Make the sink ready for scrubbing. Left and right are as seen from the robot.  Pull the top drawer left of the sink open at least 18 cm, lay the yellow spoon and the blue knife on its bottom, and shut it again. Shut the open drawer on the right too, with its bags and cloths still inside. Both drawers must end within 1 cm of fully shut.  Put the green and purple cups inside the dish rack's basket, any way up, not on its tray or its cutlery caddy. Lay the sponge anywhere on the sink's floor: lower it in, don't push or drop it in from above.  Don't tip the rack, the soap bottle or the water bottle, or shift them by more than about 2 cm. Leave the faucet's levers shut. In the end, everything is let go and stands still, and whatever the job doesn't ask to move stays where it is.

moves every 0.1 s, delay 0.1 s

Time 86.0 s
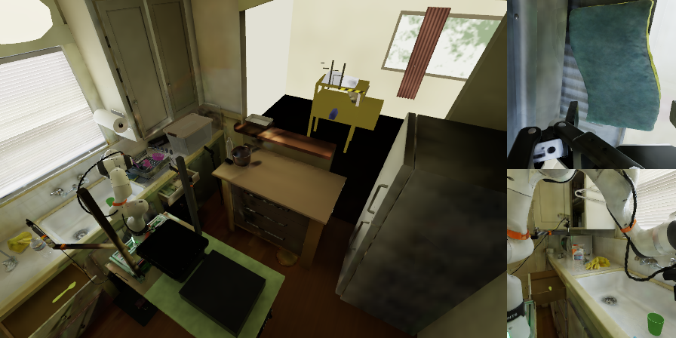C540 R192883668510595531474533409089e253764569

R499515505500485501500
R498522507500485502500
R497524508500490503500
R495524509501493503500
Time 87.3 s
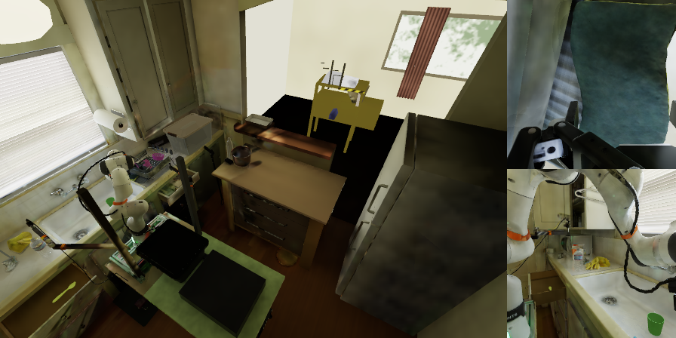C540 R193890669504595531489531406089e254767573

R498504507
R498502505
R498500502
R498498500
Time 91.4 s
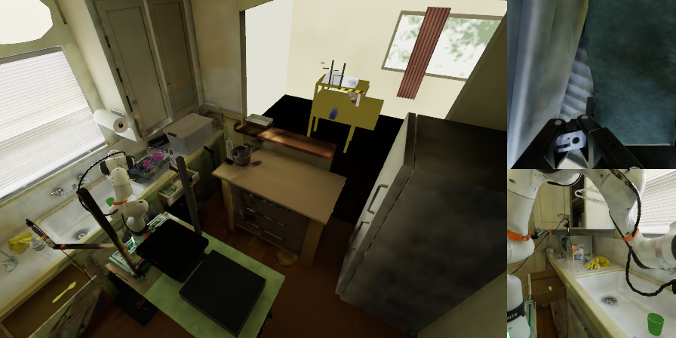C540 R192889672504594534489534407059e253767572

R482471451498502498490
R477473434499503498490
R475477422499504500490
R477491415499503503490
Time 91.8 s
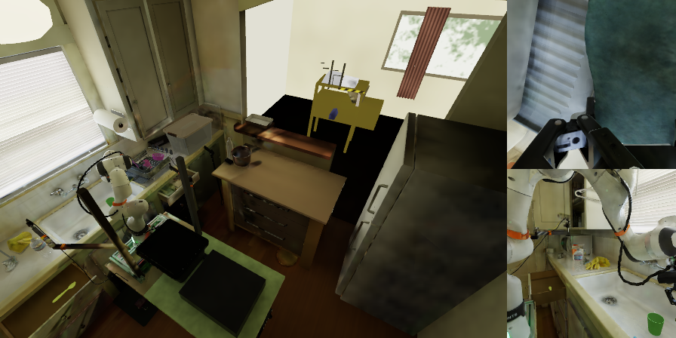C540 R183886656504595532490533406059e252763566

R480502414499502505490
R482514418499500508490
R482522422500498511490
R482529427499497513490
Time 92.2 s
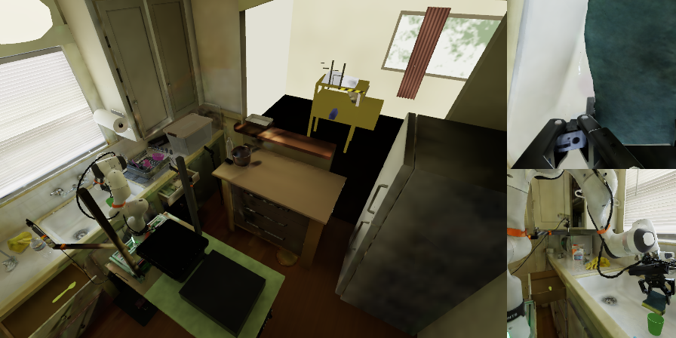C540 R174892628499595530489530405059e250758558

R481534429499497513490
R480538434497499512490
R476542436496501511490
R472550441492505506490
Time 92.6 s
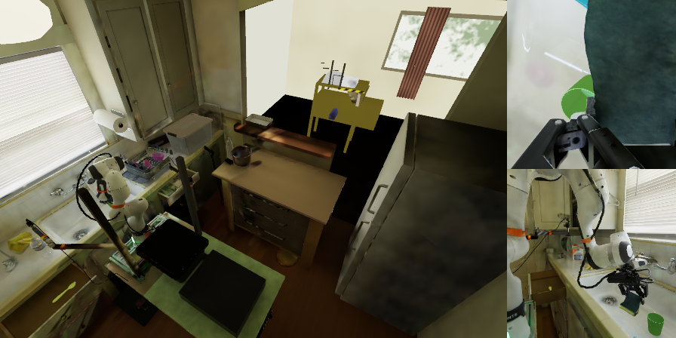C540 R169904604488595527488526404059e245760556

R470557445489509502490
R469561457487514495490
R468564468485518490490
R471561485488517489490
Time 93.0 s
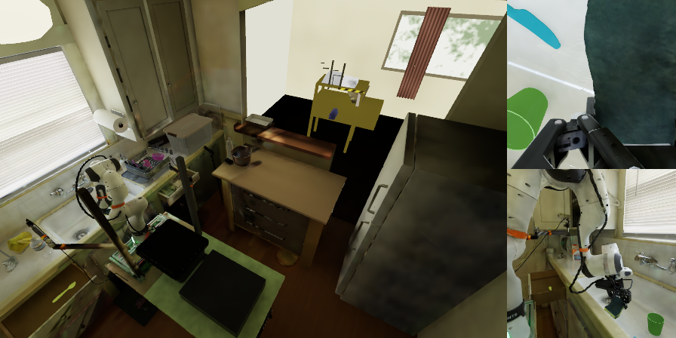C540 R165921586493599516478514403059e235768560

R474557496491513491490
R480547506495507494490
R484539510497504497490
R486528511499503499490
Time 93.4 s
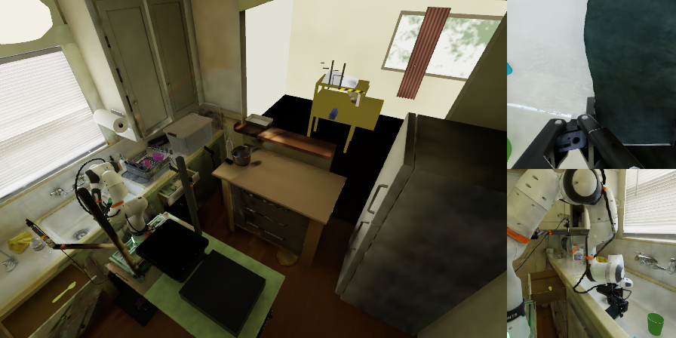C540 R162937582502600507470508405059e227779566

R487519511
R486512511
R485508510
R486504510
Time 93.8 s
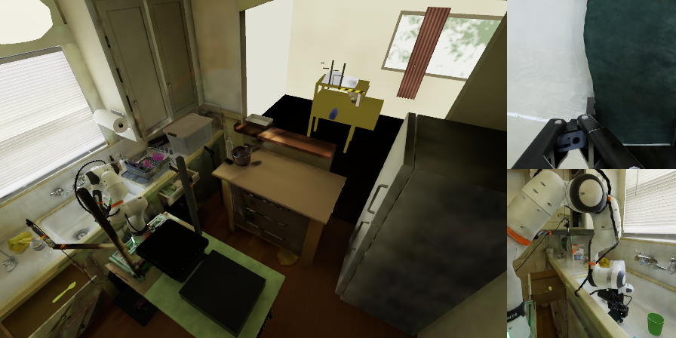C540 R162942582504600506469507405059e224784569

R486502510
R487500510
R487499510
R487499510
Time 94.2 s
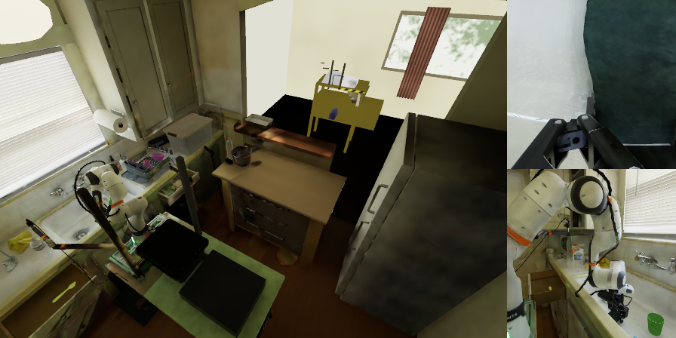C540 R161943582504600506469507405059e223785569

R488499509
R489500508
R493501504
R496501502
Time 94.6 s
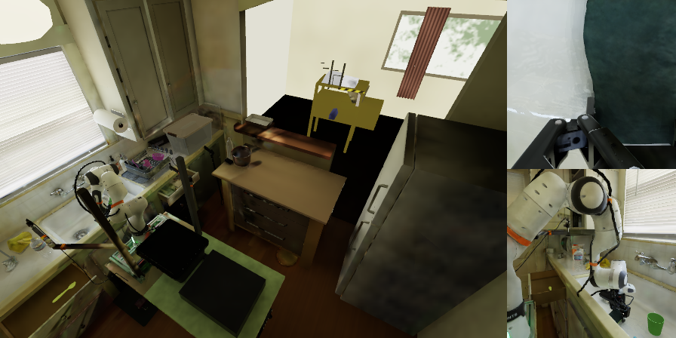C540 R159942585502600508468508406058e223785569

hold
hold
hold
hold
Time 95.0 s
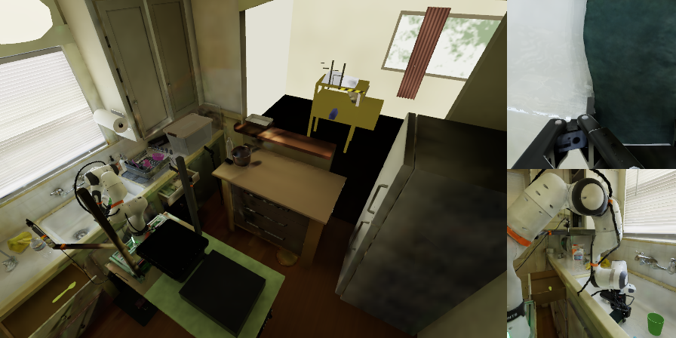C540 R158943585502600508468508406058e222786569

hold
hold
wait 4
R501499499500499500518
R501499499500499500518
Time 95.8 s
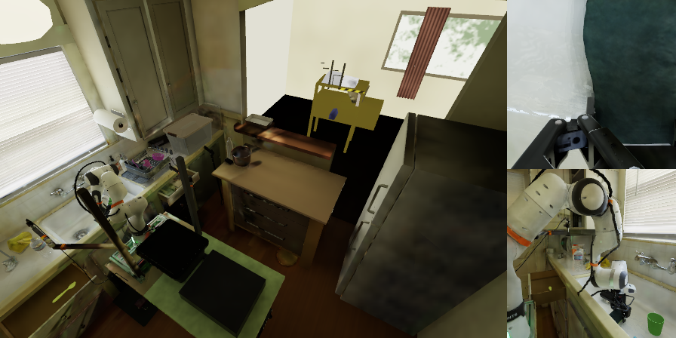C540 R158943585502600508467508406058e222786569

R501499499500499500518
R501499500500499500512
hold
hold
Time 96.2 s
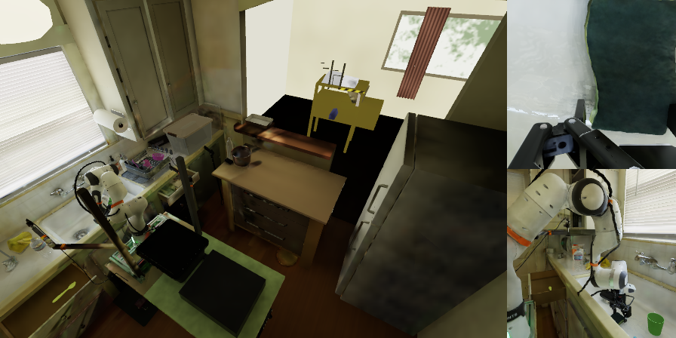C540 R158943585502600508468508406076e222786569

hold
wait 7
R500486499
R500474498
R500458500500508503500
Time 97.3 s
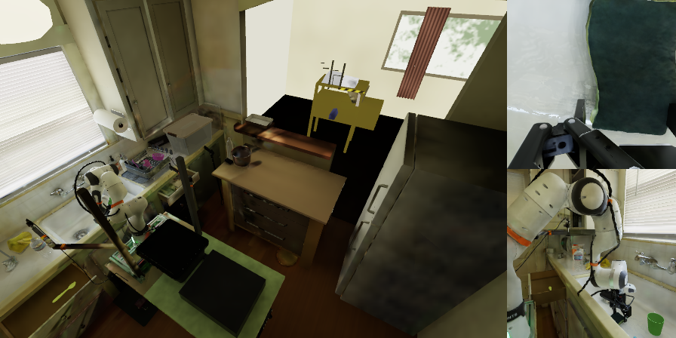C540 R158941585502600508468508406077e224783568

R501447502499515505500
R504442516498529509500
R507441528497541512500
R511451546497549513500
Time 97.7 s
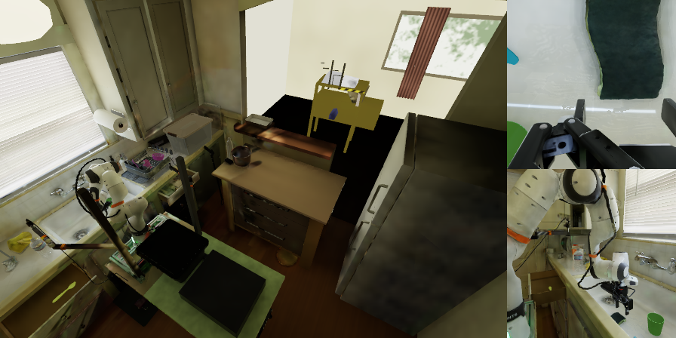C540 R157926590495600507447504415077e230775565

R513460557498554512500
R513475567499555510500
R512486572500556508500
R508495564499548507500
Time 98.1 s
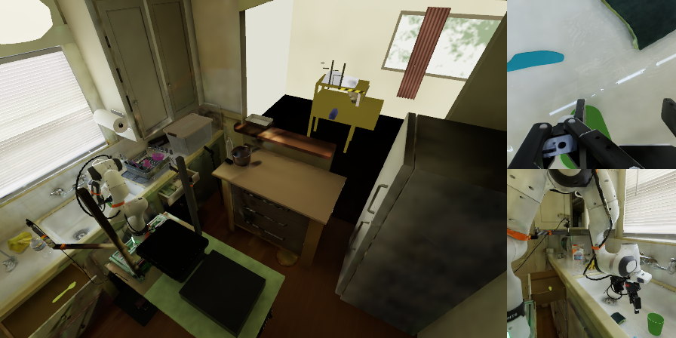C540 R163915610489599512411495455077e237768564

R502500555499541506500
R496503539499530505500
R492506527499522504500
R490509516499515503500
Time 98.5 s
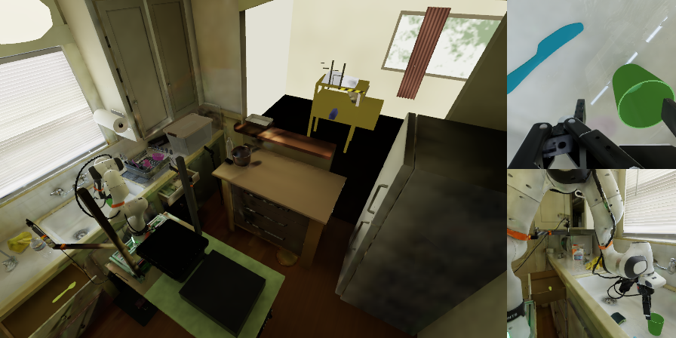C540 R167912625488598517401490488077e238768565

R490510511499511502500
R490511506499507501500
R490511504499505501500
R490510503499503501500
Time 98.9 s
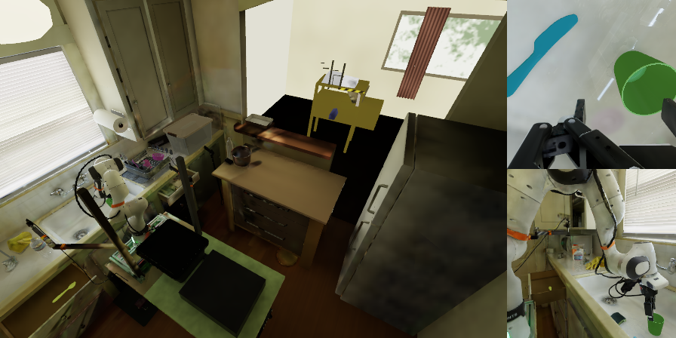C540 R167912627488598517401488495077e238769565

R491510502
R491510502
R492510502
R492509502
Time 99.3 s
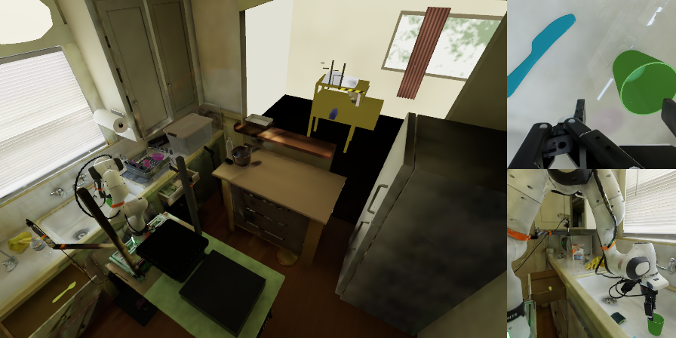C540 R166913627487598517401488496077e237770566

R494507501
R496504501
hold
hold
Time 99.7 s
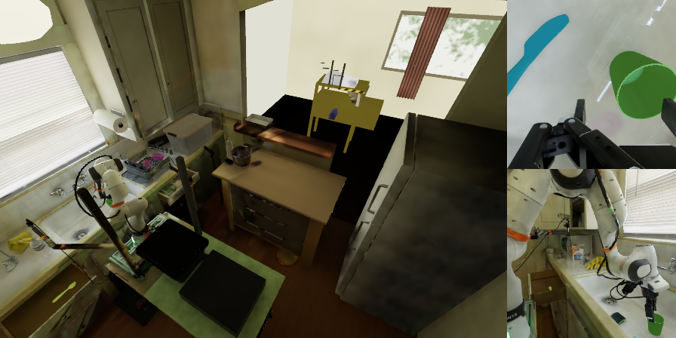C540 R164915628487598517401487498077e236772567

R501497499
R502497499
R502498499
R502498499
R502498499
R502498499
R502498499
R502498499
R501509501500500499460
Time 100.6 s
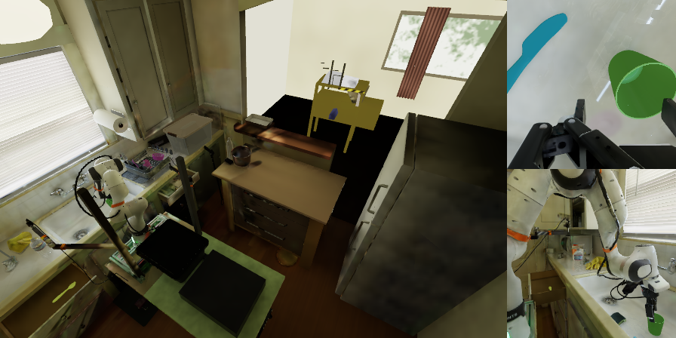C540 R164915628487598517401487498077e235772567

R500520503500500499460
R499528505500500499460
R497535507500500499469
R493533508501500500480
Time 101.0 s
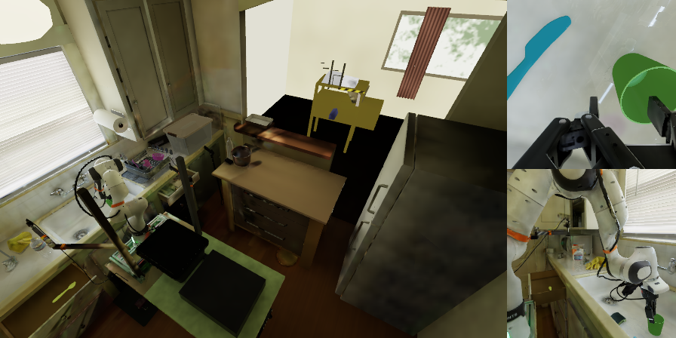C540 R165919628488598516401489498043e234774568

R491529509501500501490
R491523508
R492517508
R494512508
